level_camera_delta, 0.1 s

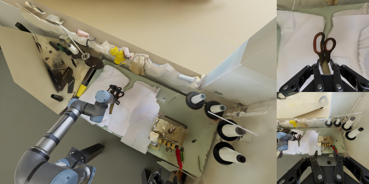R 111 612 -176, 21 89 41, 89 0 -45, 61. L -192 1124 214, 7 99 12, 86 1 -52, 44. Camera 1215, 0 97 24, 100 0 0

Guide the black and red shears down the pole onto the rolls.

R500500500500500500499 L464418548506481499460
